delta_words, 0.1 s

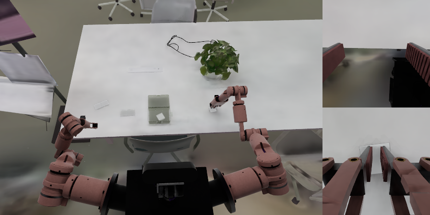R 391 1215 700, -3 97 24, 100 0 10, 12. L -442 1095 477, -3 96 26, 100 2 7, 81. Camera 1236, 1 87 50, 100 -1 0

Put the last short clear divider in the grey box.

R down 3 tipaway 0 close 1 L right 0
